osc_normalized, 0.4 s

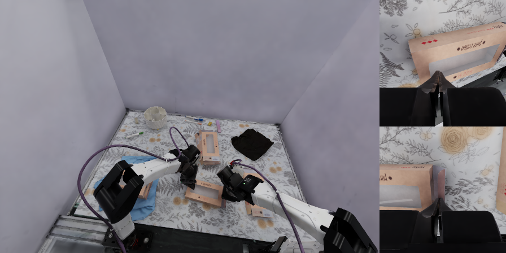R 207 -109 48, 37 2 -93, -15 -99 -8, 0. L 234 50 48, 5 -37 -93, -15 -92 36, 0. Camera -42 64 805, 66 4 -75, 10 -99 3

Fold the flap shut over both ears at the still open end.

[-0.002, -0.009, -0.019, 0.012, -0.013, 0.002, 1.00, 0.000, 0.000, 0.002, 0.000, 0.000, 0.000, 1.00]
